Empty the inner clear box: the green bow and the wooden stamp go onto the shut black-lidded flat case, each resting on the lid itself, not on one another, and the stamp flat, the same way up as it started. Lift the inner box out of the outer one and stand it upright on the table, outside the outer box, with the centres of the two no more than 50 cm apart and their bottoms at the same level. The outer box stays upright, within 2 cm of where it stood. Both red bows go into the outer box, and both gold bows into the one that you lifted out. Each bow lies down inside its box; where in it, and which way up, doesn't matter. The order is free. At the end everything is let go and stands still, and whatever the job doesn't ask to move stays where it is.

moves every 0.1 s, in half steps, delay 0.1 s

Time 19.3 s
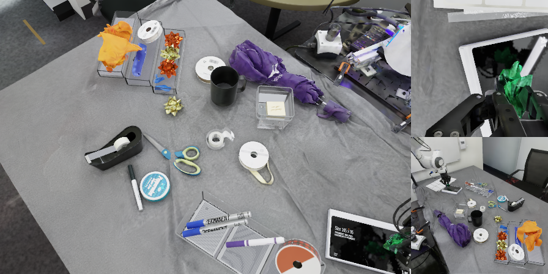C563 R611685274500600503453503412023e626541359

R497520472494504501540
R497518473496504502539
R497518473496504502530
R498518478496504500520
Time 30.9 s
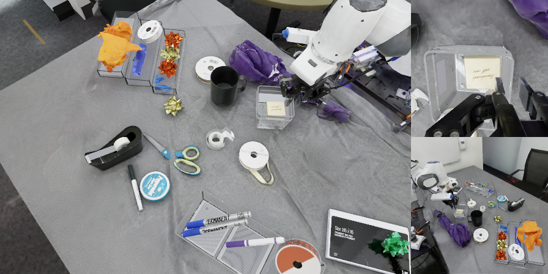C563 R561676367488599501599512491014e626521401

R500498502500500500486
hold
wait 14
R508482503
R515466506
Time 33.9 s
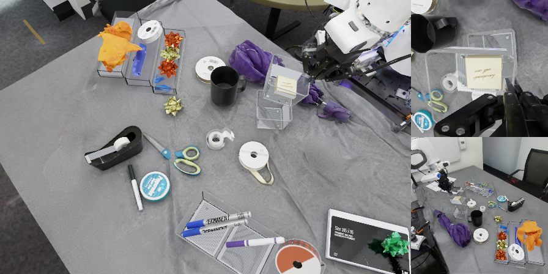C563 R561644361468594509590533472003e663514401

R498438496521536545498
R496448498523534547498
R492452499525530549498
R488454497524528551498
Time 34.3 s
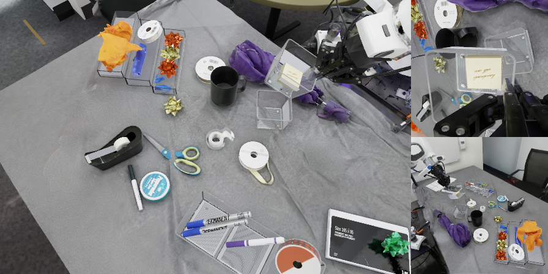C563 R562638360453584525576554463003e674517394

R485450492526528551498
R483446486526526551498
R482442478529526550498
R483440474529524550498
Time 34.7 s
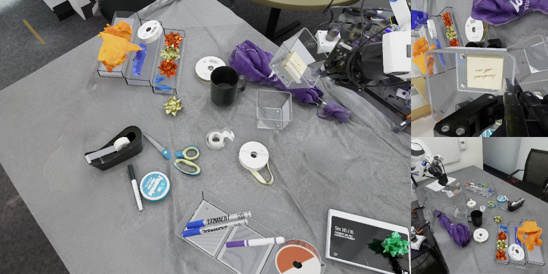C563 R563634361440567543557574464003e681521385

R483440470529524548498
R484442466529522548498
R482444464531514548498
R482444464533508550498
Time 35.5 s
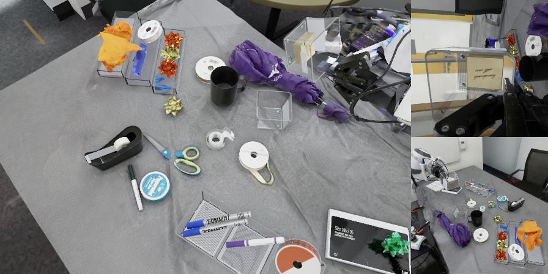C563 R563626359430521568518598488003e689537362

R487442454540494555498
R487444452540494555498
R488444448540492553498
R488446446540492553498
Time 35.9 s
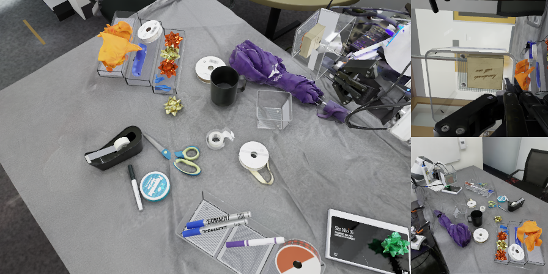C563 R562621358428492569497600508003e696553352

R490448443538492553498
R493450441538492553498
R492460443528492541498
R494470447517490528498
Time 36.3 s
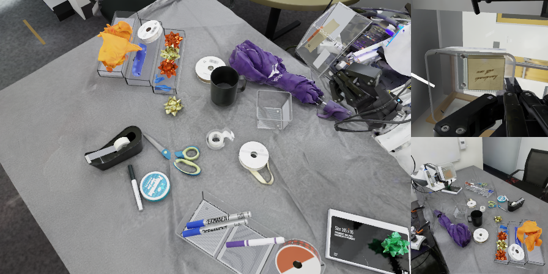C563 R562617357433464565477593528003e699569345

R495476451506490519498
R499480456499492512498
R503482458495492508498
R502484460495494508498
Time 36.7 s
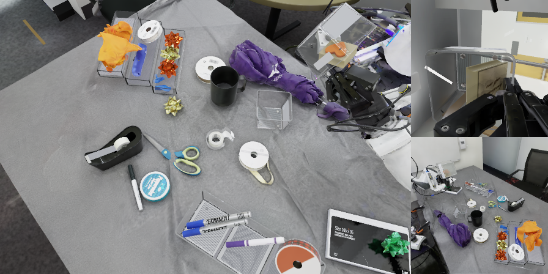C563 R561616355434458562472591531003e700576343

R502486468495494506498
R500490480496496504498
R499494492
hold
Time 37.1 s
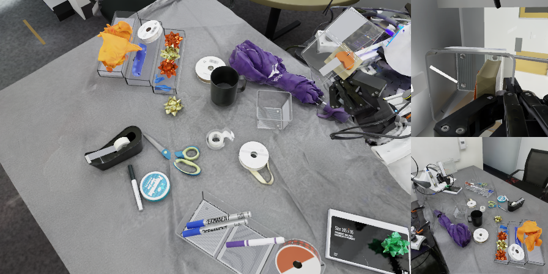C563 R561614350433457561468590529003e700576343

R500500504
R501502506
R501502506
R502502504
R501502506
R501502506
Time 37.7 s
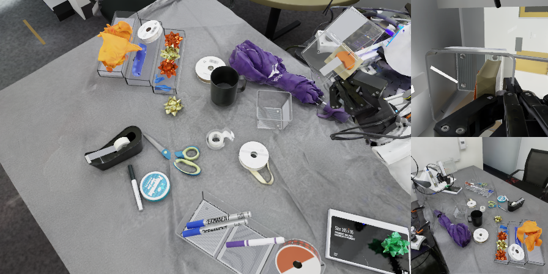C563 R561614350433457561468590529003e700576343

R501502506
R502502504
hold
hold
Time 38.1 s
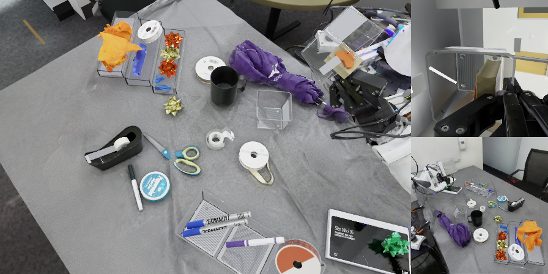C563 R561614351433458561469591528003e700575343

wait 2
R507506491489500487498
R516512486479500473498
R523516478468498462498
R527520477461500453498
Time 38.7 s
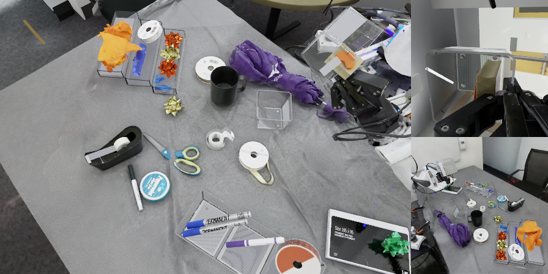C563 R562614349431464563473593523003e700569345

R530524483460500447498
R529530489458502445498
R527536489460500443498
R528540487460498443498
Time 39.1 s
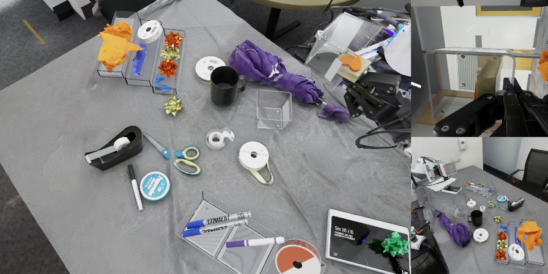C563 R565615346426492567493600504003e698553354

R532544481460494443498
R537546476462492443498
R541550472462490443498
R546554467462488443498
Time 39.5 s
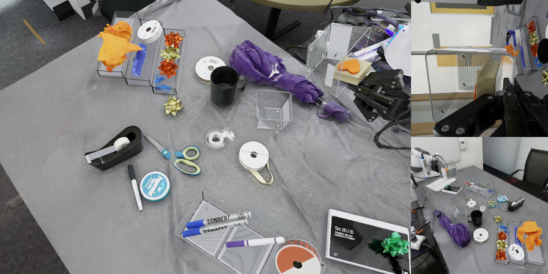C563 R568620343426521564516598486003e693537364

R546558465464488444498
R549560461464488444498
R547558461466488442498
R543554461466486444498
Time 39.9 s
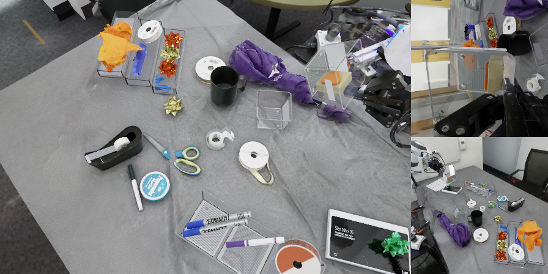C563 R573627340432549555540587472003e684526376

R541550460466486444498
R541548458466486444498
R539546456466486446498
R537542454466486448498
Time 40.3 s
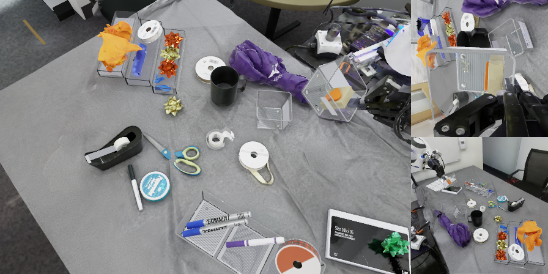C563 R579635337447573543562568461003e674519386

R536540452465484452498
R534540449463484456498
R530538449461482457498
R526538451460484459498
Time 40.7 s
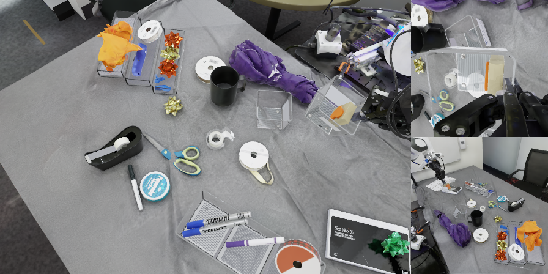C563 R584644333468590528579542456003e665516392

R519538454460484461498
R515538453458484461498
R509548455467488474498
R503558458475490487498
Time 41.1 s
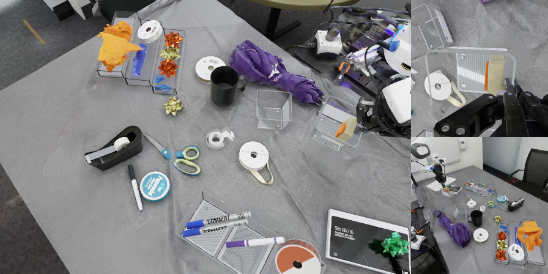C563 R589653331488598512588516455003e655516394

R499570460484492498498
R492576463488496503498
R486576466488500503498
R481568468488502501498
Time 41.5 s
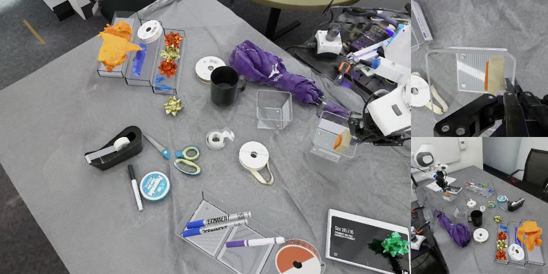C563 R591666330489599510590514458003e639518394

R480552466488502501498
R476536459490502503498
R475522455489502507498
R473510457491502509498
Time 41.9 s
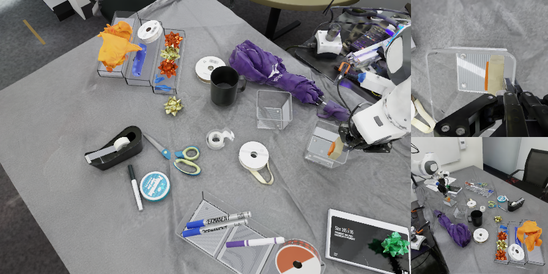C563 R592677331493599509590510457003e625523394

R470502458491500509498
R470494460491500509498
R468492462491500509498
R468492464491500509498
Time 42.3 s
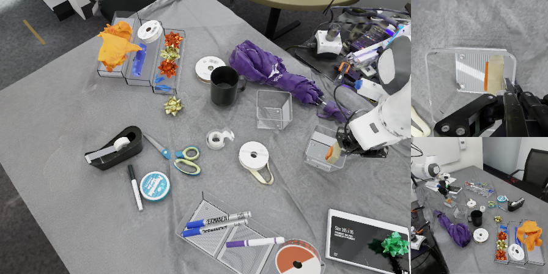C563 R592681330492599509590511458003e620526393

R470496464491500507498
R472500465491502507498
R474498465489502505497
R476498467490502503497
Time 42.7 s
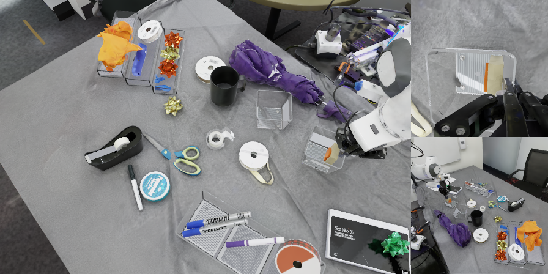C563 R592681330490599509590513458003e620526392

R476498467490502503498
R475498469490502503498
R475498469490502503498
R475498469490500501498
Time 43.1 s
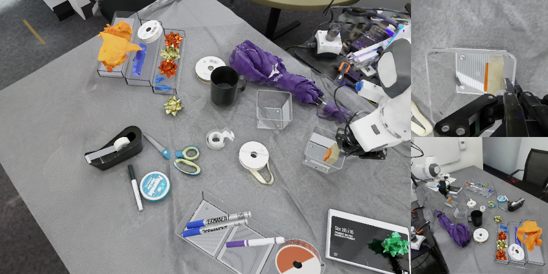C563 R592681330489599509590513458003e620526392

R475498469490500501498
R475498469490500501498
R477498469490500501522
R477498469490500501522
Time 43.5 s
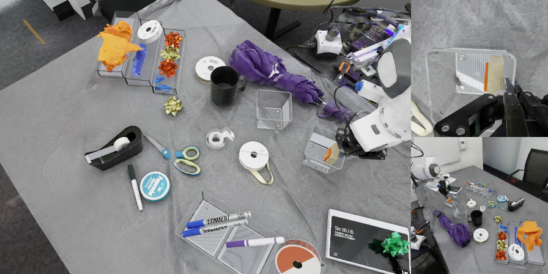C563 R592681330490599509590513457004e619526391

R477498469490500501520
R474490467492500503510
R475484471493500505500
R482482480495498506500
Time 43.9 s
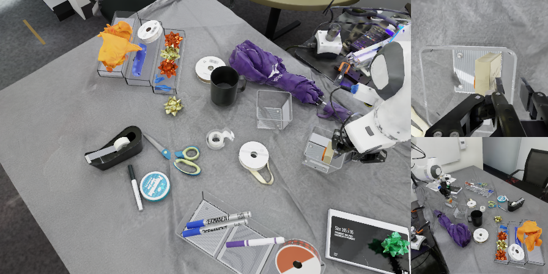C563 R590683327491599506589511456025e617528391

R491484489
R496488500
R497492506
R499492510
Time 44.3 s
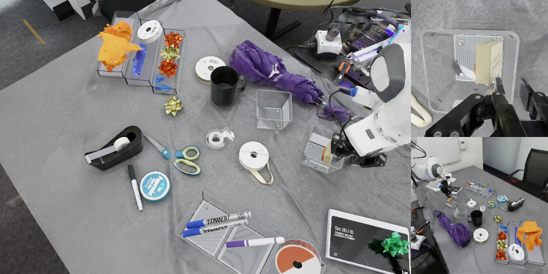C563 R589682325490599504589511456025e617528390

R499494510
R503494508
R505498509
R507500507
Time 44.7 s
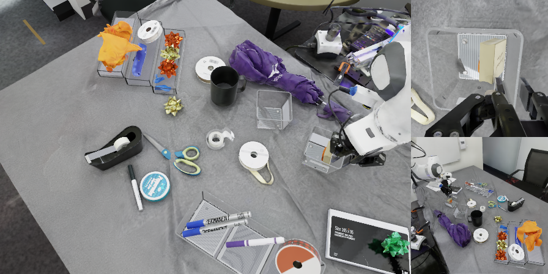C563 R588681325489599504589512457024e618527391

R508500505
R504500502
hold
hold
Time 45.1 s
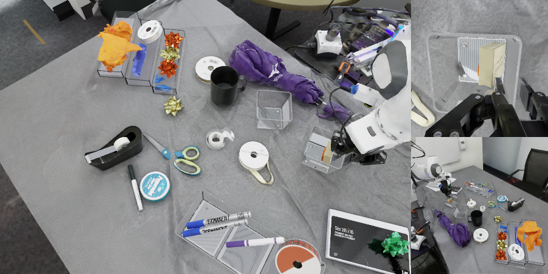C563 R589681326489599505589512457024e619527391

hold
R506484503
R509470509
R511450511500502500500
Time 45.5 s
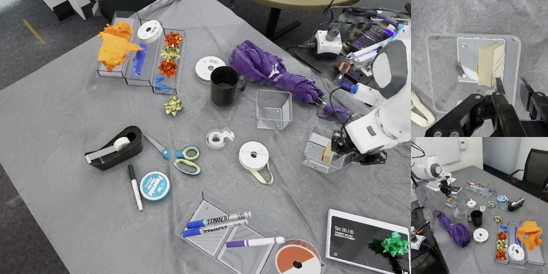C563 R589680326490599505589511456024e621526391

R507436513500504502500
R502444514498520504500
R500458516495534506500
R500474516493544505507
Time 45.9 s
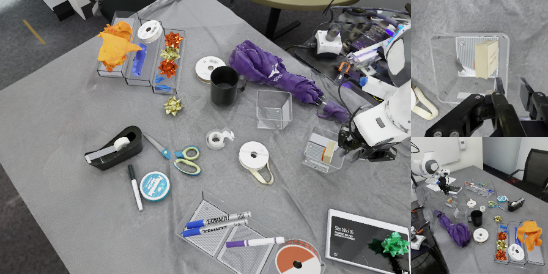C563 R590673326490599503586510450024e628522393

R503482512491550505507
R505486509489554505509
R505488507489556507500
R504488504489556507506
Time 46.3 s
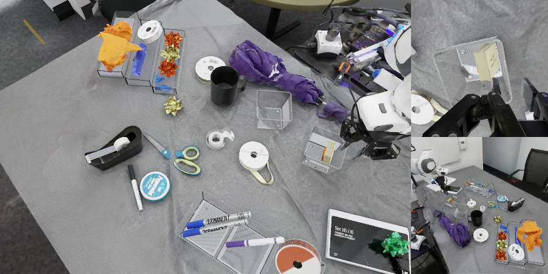C563 R591670327488599501571509430035e634519394

R504486502489556507500
R504488502491556509506
R504488502491558509500
R504492502491556511507
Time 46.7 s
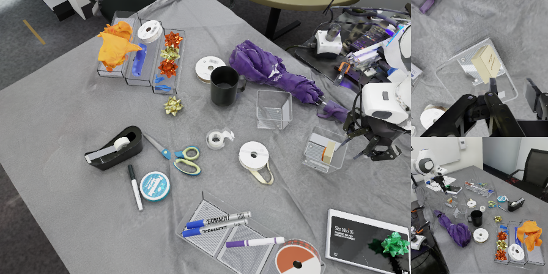C563 R591668327485599500549507413042e637518394

R502494502493556511500
R502498504493556511506
R500500502495556511500
R500504504494554513506
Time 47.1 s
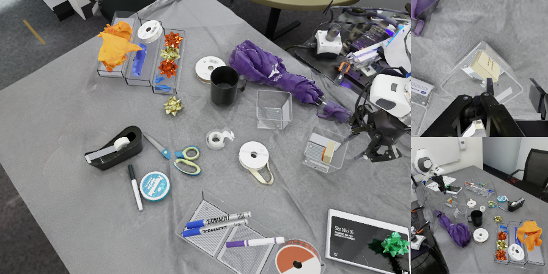C563 R591667327480598500523505403048e640518394

R497506506496554514500
R495508508498556514507
R491512507501556512500
R489512505500556514506
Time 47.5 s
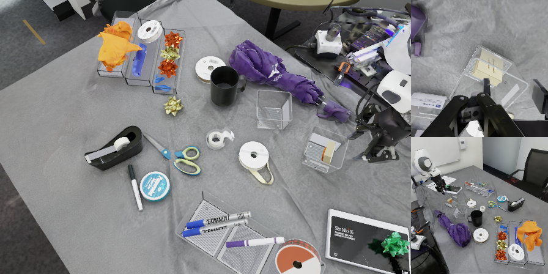C563 R592668328476597502497502400055e640518393

R484514500502556514500
R484518498502556514506
R484520496502556514500
R483528494503542510500
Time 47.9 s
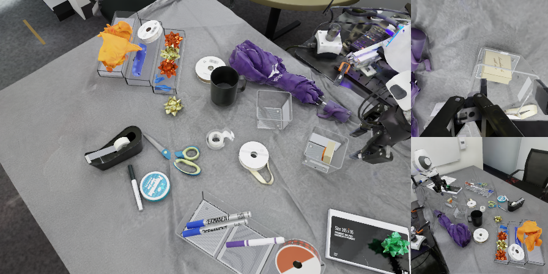C563 R592668330470595509470500405061e640518392

R483534494503528506500
R481536494504516502500
R480538496504512502500
R480538496504510502500
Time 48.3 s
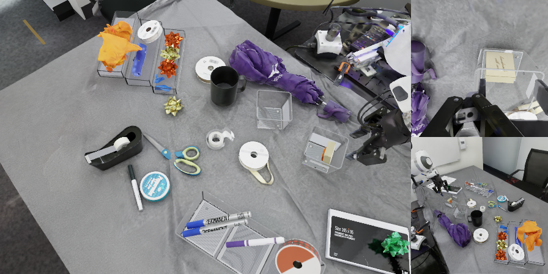C563 R591671330469594512460499408061e637519390

R483538494504508502500
R485532492504506500500
R487526490504506500500
R487520490504504502500
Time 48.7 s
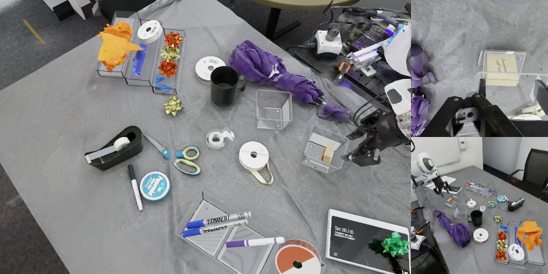C563 R590673330470595513458499409061e634520389

R487516492504504502500
R487516492504504502500
R487514492
R491514493
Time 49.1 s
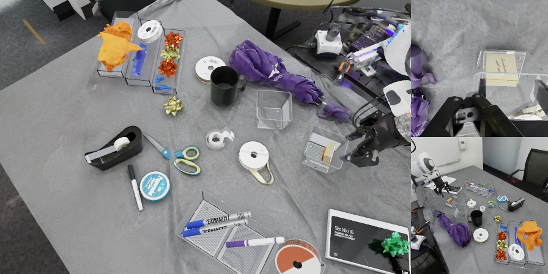C563 R589674330469594514457500410061e633521389

R495512493
R498508496
hold
hold
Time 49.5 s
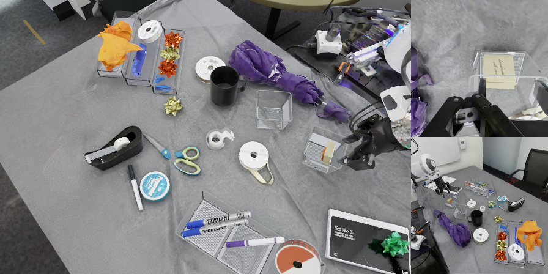C563 R588676329470594515456500410061e630522387

R500496502
R500496502
R500496502
R500496502
R500496502
R500496502
R500496502
R500496502
R492492513
R483490526
R485492524
R491494523
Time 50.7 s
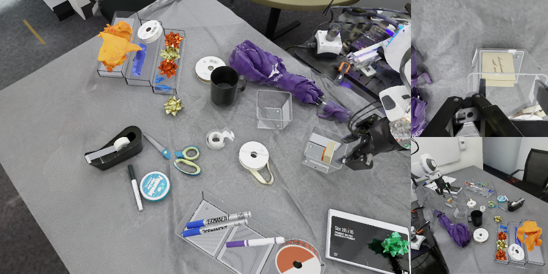C563 R586675330469594516455500411061e630522388

R500498516
R503500512
R503500510
R503500510
R503500508
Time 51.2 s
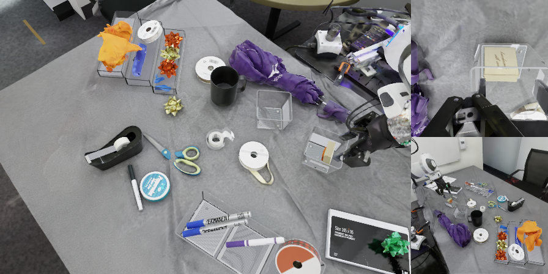C563 R586675331468594516455500411061e631522388

R501500506
R496512504
R492526501
R492526499
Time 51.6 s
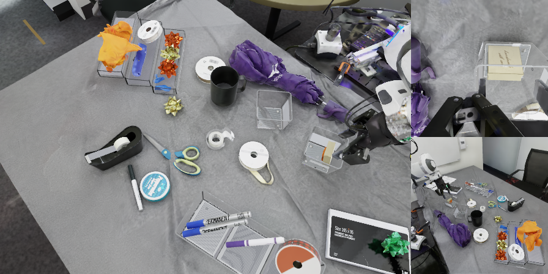C563 R585675333468594515457500410061e630522389

R494534497
R495540493
R495542489
R495538487
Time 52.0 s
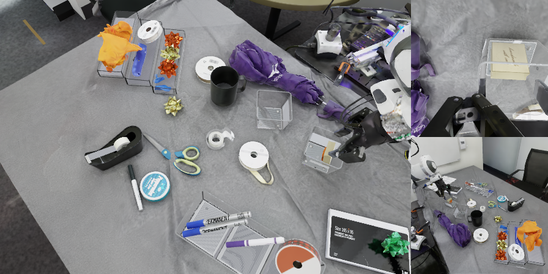C563 R584677335468593515459501409061e629522389

R496538485
R495544487
R495550489498504496500
R495552489498504496500
